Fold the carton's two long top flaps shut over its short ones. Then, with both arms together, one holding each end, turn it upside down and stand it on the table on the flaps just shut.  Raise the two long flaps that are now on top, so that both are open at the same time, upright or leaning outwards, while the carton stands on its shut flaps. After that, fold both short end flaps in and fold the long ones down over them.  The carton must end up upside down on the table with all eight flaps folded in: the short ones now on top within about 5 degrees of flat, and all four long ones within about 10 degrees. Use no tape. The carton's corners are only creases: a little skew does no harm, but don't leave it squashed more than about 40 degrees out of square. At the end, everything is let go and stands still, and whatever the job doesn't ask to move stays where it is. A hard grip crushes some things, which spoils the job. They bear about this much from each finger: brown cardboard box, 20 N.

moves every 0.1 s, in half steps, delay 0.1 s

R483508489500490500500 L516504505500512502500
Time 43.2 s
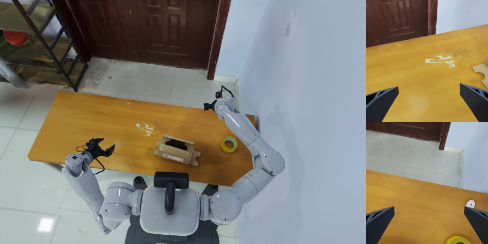C561 R552771423497581559600499508089e599732323 L395803379537557573589500455090e415793272

R467514478498480500500 L535510510498522502500
R448524464496470498500 L553514517498536504500e444476507
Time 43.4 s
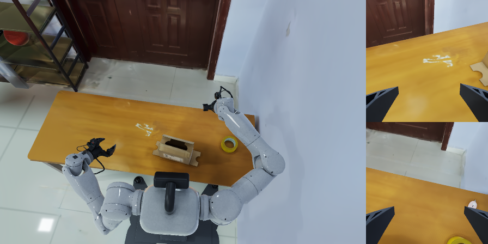C561 R551771423495581559599499510089e599733323 L396804379539557572588500452090e415793272

R438528457498464498500e510490490 L565516523498544506500e429466513
R432532453498460498500e510486490 L565524519494546508494
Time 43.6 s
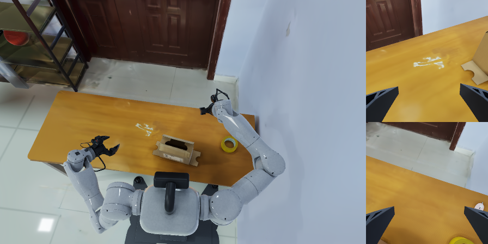C561 R544774418487582556597499524089e600733322 L404805381550558565579501438090e409790273

R440532453496460496500 L565522519496546508494
R436532453496460496500 L565516523498546506494e440462551
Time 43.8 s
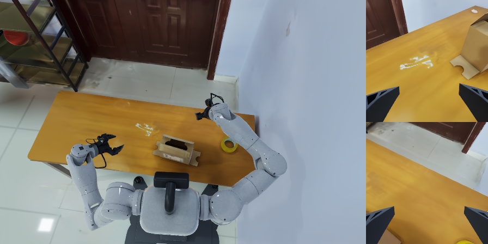C561 R537777414479582553592498539089e601732321 L411808383558561554567502426087e402787277

R434534453496462498500 L567514525498546506500e439456559
R429536449496460498500e494484508 L563520523496546510500
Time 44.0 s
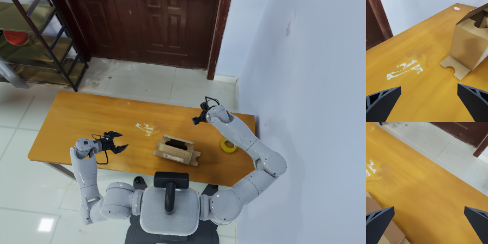C561 R530780409473583549586498551089e601732321 L418810385566562544554503416083e397784282

R432534451496460496500e493478512 L565516525496548508500
R434532453498460496500 L565512527498546506494e476462591
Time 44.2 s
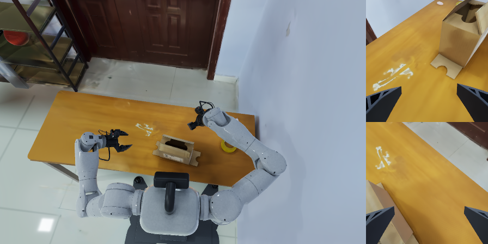C561 R523784404466584543577498563089e600731322 L425813386570564531538502408083e393781289

R432530453498460498500 L563510529500546506494e485460595
R432530451496460498500 L559514527498546508495
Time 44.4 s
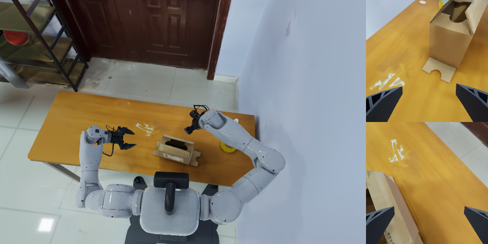C561 R516787399461584537567498574089e599730324 L433815388573566518522502402079e392777299

R432532453496460496500e473464529 L564508531498546506500
R430532453496460496500e468456534 L566506533500546506500
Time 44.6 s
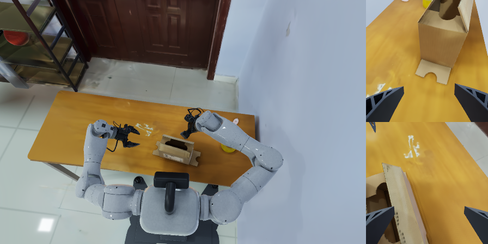C561 R508790394456585530555499583089e596729326 L440817390574567504505501400076e392773309

R438532455498460496500 L562508531500544508500
R446528463498468498495 L551504528500536508495
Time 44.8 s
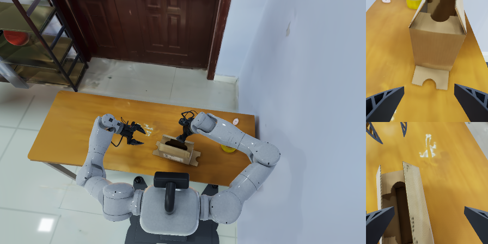C561 R503792391454586524546499589089e594725329 L445819392573568494492500400076e393769317

R458522470498474498495 L543502526500530506495
R477512485500486498500e479478515 L521496517502516504500
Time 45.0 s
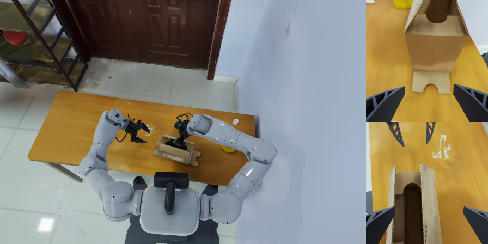C561 R497795386452586517534500594087e591725332 L450820394570570484478500402073e396763327

R494504498e490480506 L506492510
L500496504
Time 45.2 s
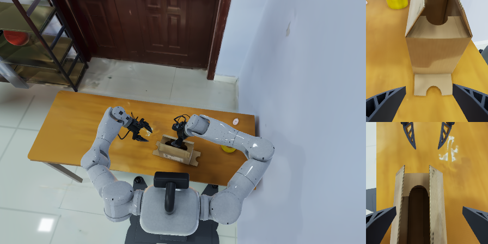C561 R494797384451586514528500596085e589723333 L453820395568571479471500404071e399760332

hold
hold
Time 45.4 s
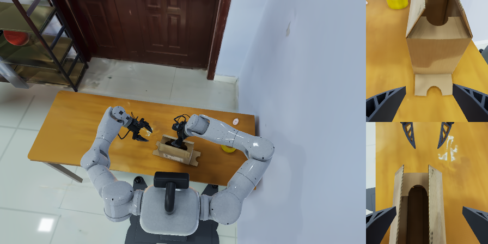C561 R494797384452586514528500596085e589722334 L453820396567571480471500404071e399759332

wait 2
R503508488
R505516476
R506538468498500500490
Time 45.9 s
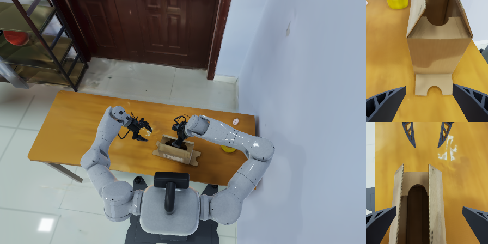C561 R494797384452586515529499596085e589722333 L453820396567571480471500404071e399759332

R506554466498500500490e508508496
R505552478498500500478e500504500
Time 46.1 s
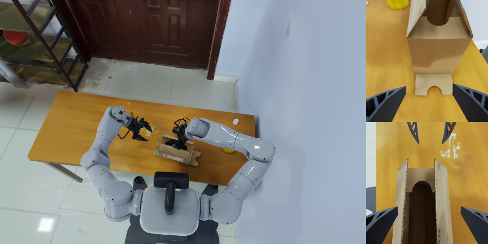C561 R495801381452586515529499596078e590724332 L453820396567571480471500404071e399759332

R504540490498500500482
R500530498500500500475
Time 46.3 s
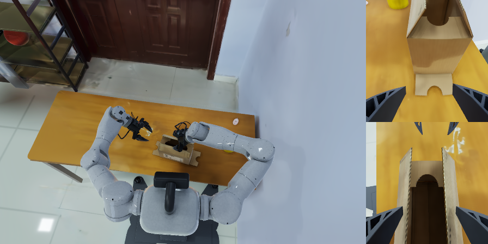C561 R495806379452586515529500596064e590724332 L453820396567571480471500404071e399759332

R502530496498500500483
R500528498498500500478
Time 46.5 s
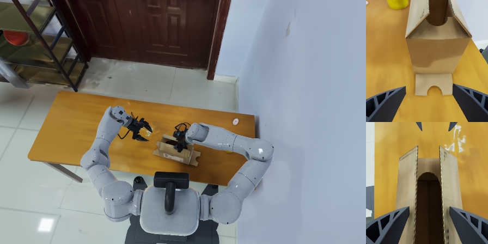C561 R495809379452586515529500596048e590725333 L453820396567571480471500404071e399759332

R500530498500500500486
R500528498500500500487
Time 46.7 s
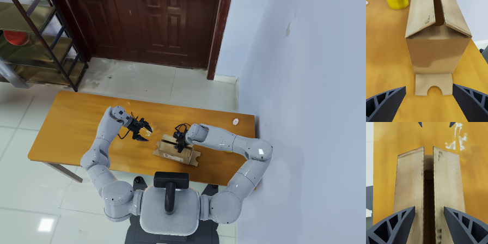C561 R495812379451586515529500596034e589726333 L453820396567571480471500404071e399759332

R502524496498500498494
R510508496
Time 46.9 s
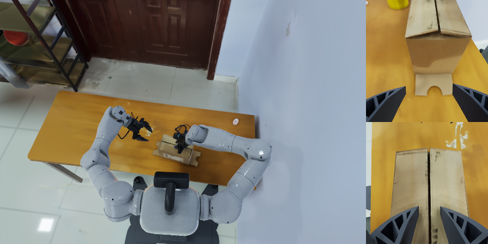C561 R495814379452586515529500596027e589727334 L453820396567571480471500404071e399759332

R520494493
R545486488500500504514
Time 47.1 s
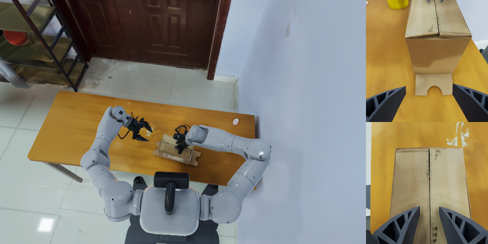C561 R496814378452587514528500596025e590727333 L453820396567571480471500404071e399759332

R563484481502500506514
R583494476503502512521
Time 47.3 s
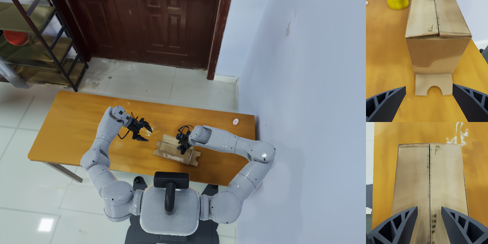C561 R501813377451586514528500596035e594726329 L453820396567571480471500404071e399759332

R589500474505502520514
R595508473505504520520
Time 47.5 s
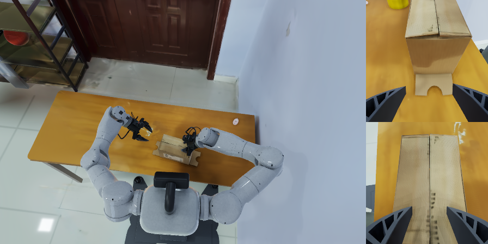C561 R507812375447584515527500596045e599726324 L453820396567571480471500404071e399759332

R591508474505502520514
R567506481503502514512
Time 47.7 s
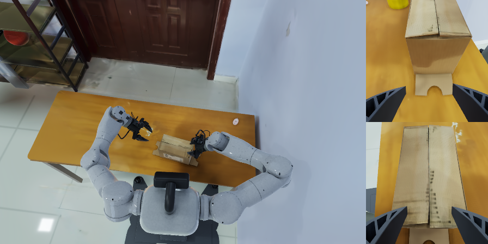C561 R518813372440578518527499596060e607727312 L453820396567571480471500404071e399759332

R547506488500504508506
R520500495
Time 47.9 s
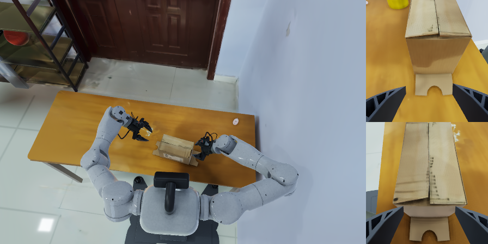C561 R524813370436575518528500596068e610728305 L453820396567571480471500404071e399759332

R510502500
hold
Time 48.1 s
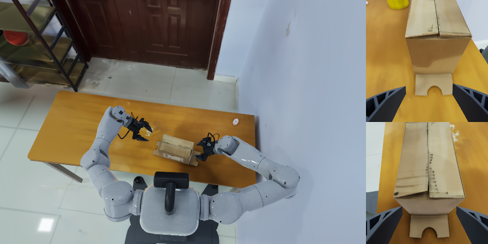C561 R526813370436574519528500596069e611728303 L453820396567571480471500404071e399759332

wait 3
R500510500 L508506496
R498520500500500502500 L516514491498500498500
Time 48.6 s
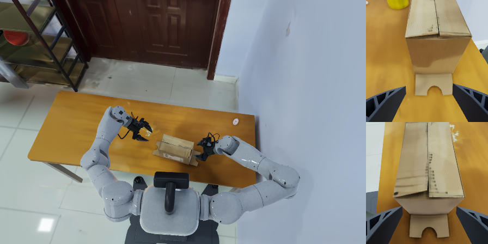C561 R526814370436574519528500596069e611729303 L454820396567571480471500404071e399759332

R494546500500500504500 L533532476498502496500
R492566502500500506500 L548544468498500494500e496510490
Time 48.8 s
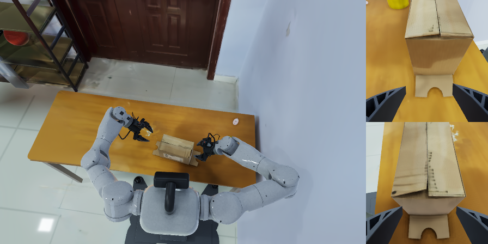C561 R526816370435573520529500596069e610729304 L455822395568571480472500404071e399760332

R492576498500500506500 L556548459496502494500e496510490
R492576500500500506500 L546550460496502496500
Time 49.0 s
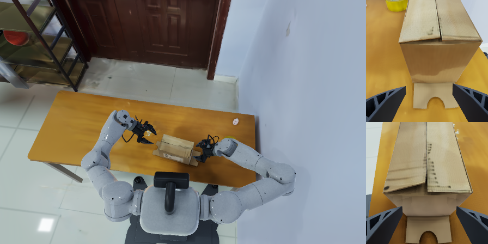C561 R525823371433571520529500596069e609732307 L461826392570569480472501404071e399762331

R494556498 L539534472
R496538498500500502500 L529526475
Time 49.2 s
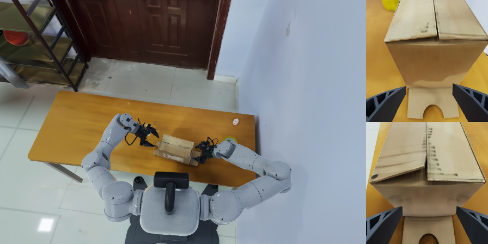C561 R524830371431570521529500596069e608734310 L465830389570568479472500404071e399763330

R496516500 L513512487
R498508498 L506506492
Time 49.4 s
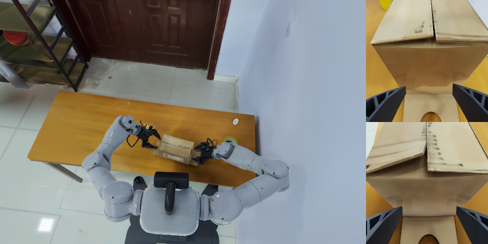C561 R524832371431569521529500596069e607735311 L467832388571568479472500404071e399764329

L504502496
L504502498
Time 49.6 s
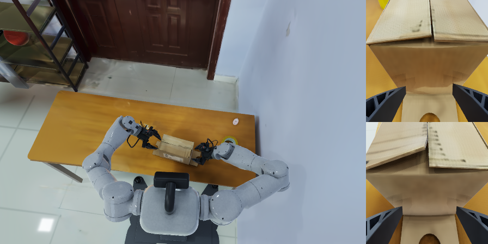C561 R524833371431569521529500596069e607736312 L468832387571567479471500404071e399764329

hold
hold
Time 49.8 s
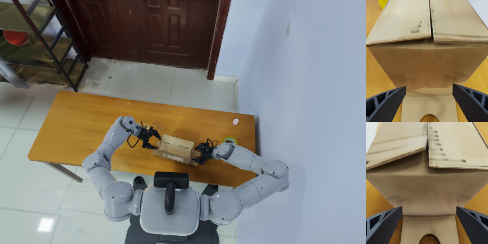C561 R524833371431569521529500596069e607736312 L468832387571567479471500404071e399764329

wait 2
R490504502 L510504496
R478508505 L522508493
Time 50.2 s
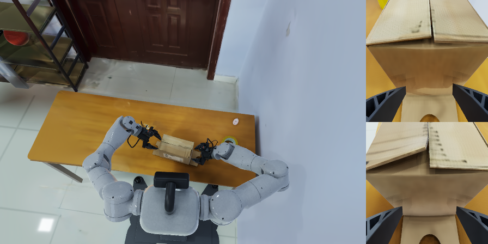C561 R523833371431569521529500596069e606736312 L468833387571567479471500404071e399764329

R476500505 L524500491
R480488507 L522488493
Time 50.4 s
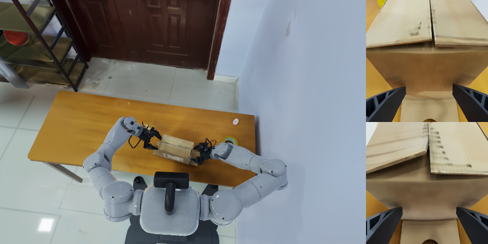C561 R521834372431569521529500596069e605736314 L470833386571567479471500404071e400765329

R488464505506498498500 L510466498506500498500
R488442505514498497500 L506446500512500493500
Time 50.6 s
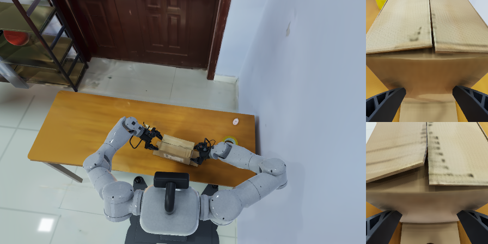C561 R521833372432570521529500596069e605736314 L472832386570568479471500404071e399764328

R490432502526498497500 L506440496524500491500e446470467
R490434498534496494500 L506442492533498488500e438470453
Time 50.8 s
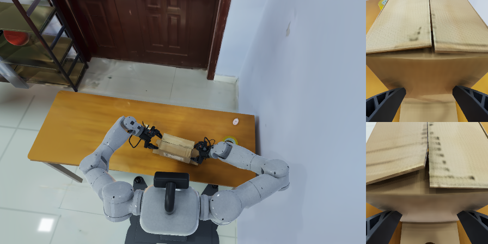C561 R521828372434570525529493596069e607734311 L472826386572568484472507404071e395762326

R490440492538494494500 L503448482537498488500
R490446490542494494500 L503454478539498486500
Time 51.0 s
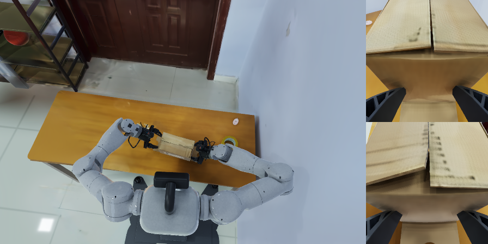C561 R521823373436569533527479594069e609732306 L472821386574566494474521406071e389759321

R491454488544492494500 L505464472541498484500
R491458488546490496500 L505470470541498484500
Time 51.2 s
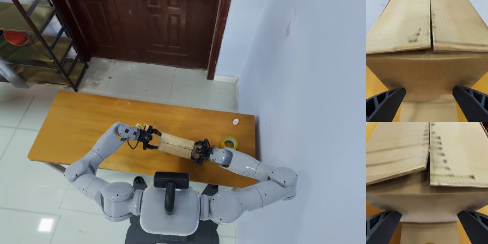C561 R521818372438565543524464590069e611732301 L472816385578563505477537410071e383757314

R491468486548488500500 L504480466543500482500
R491478482550484502500 L504486464545502478500
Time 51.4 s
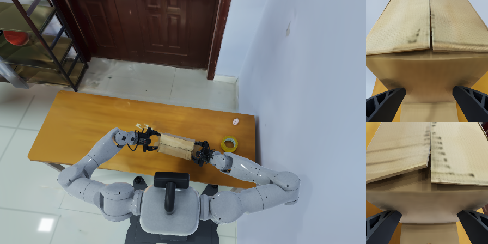C561 R521814372438558552520447583069e613732297 L472813384581556517480553417071e379754308

R493490480550480504500 L506496460543506476500
R493496480550476506500 L508500460545510476500
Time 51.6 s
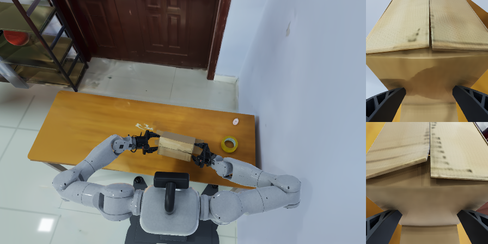C561 R521813371434547559515432571069e613733295 L471812382585546526485569429071e376752303

R497502482552472505500 L510504459545514476500
R493504482554466505500 L508506460547516476500e513546475
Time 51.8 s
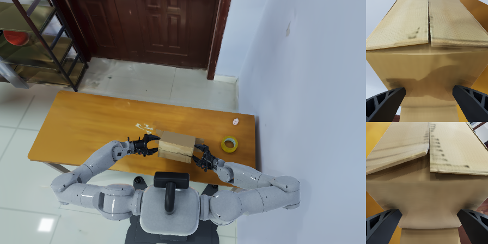C561 R522812370429534561511419557069e613735295 L471811380589533530489582443071e376753300

R495508484554462503500 L510506463549520478500e523562481
R495508486554460503500 L512508465549524480500
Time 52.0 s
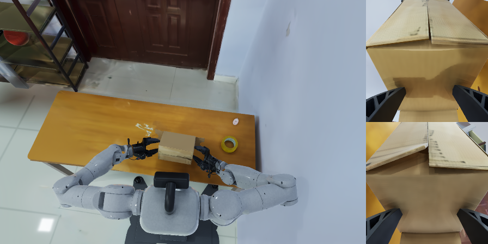C561 R522812369421520558506408540069e612737299 L471811377593520530492592461071e377757298

R493506488556456501500 L513506471551528483500
R492506490556454497500 L511502477553528485500
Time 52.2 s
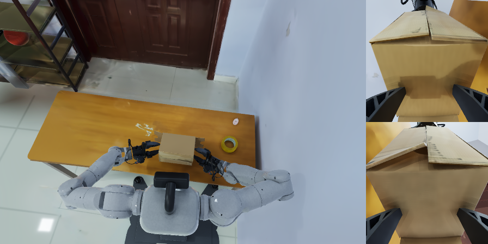C561 R522812368413507549503402520069e609741305 L471812373597509523495598480071e380763297

R492502494556454493500 L511498483556530489500
R492502496558454491500 L513494489556532495500
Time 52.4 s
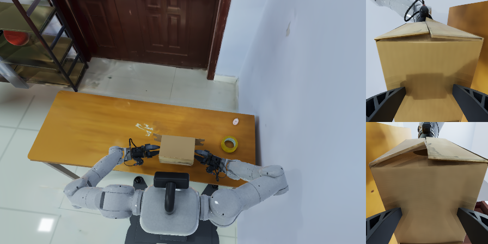C561 R522812367406500535500400500069e606744311 L471813370599502514498600500071e384768299

R492502498557456487500 L514494493558532501500
R490502500557460485500 L512492495558532503500
